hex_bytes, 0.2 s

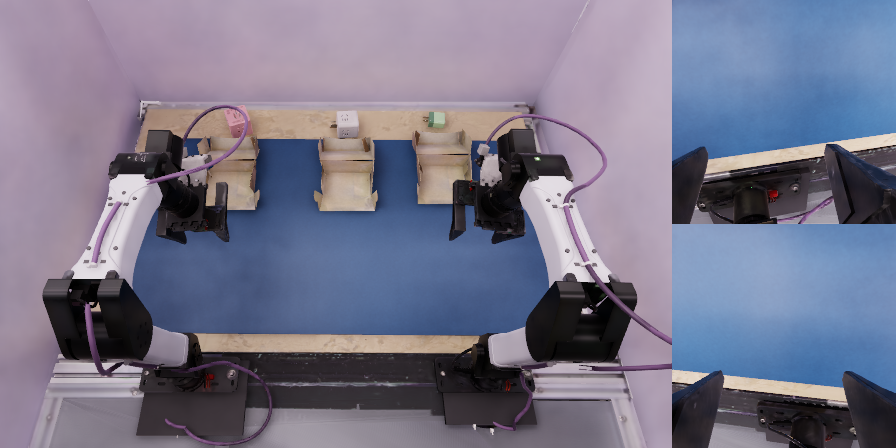R 289 797 417, -15 97 22, 99 15 -1, 88. L -268 800 415, 17 97 20, 99 -17 -2, 88. Camera 959, 0 88 48, 100 0 0

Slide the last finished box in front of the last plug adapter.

8037FA8018007F7807000800800800800800800000
